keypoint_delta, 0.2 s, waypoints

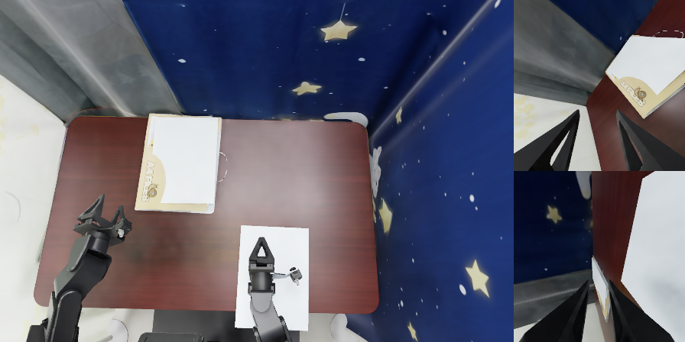R 15 994 73, 1 31 95, 1 95 -31, 29. L -369 878 162, 5 38 93, 55 76 -34, 55. Camera 1078, 0 96 27, 100 0 0

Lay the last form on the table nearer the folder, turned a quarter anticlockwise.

R518502480514485501512495503 L500500500502504499497497502
